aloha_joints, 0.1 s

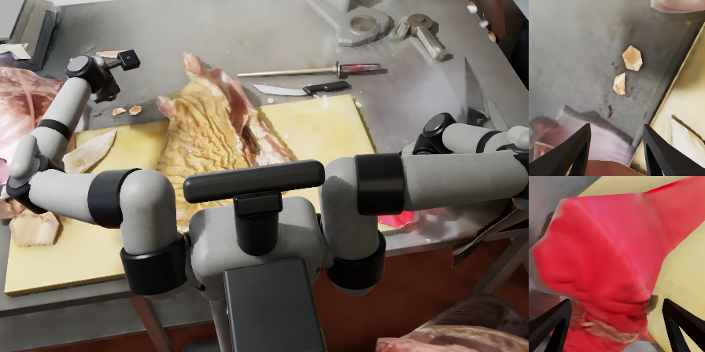R joints -74 91 -94 -107 -42 -38 -39, 246 -371 43, 0 0 -100, 54 84 0, 77. L joints -50 45 -37 -85 -11 37 -61, 613 296 131, 41 -7 -91, -86 -36 -36, 43. Camera -364 48 1040, 58 -9 -81, -16 -99 0
[-0.880, 0.792, -0.640, -1.485, -0.185, 0.637, -1.056, 0.48, -1.299, 1.595, -1.648, -1.859, -0.742, -0.665, -0.676, 0.85]

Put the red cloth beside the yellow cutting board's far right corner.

[-0.880, 0.792, -0.640, -1.485, -0.185, 0.637, -1.056, 0.49, -1.290, 1.589, -1.646, -1.845, -0.736, -0.655, -0.671, 0.37]
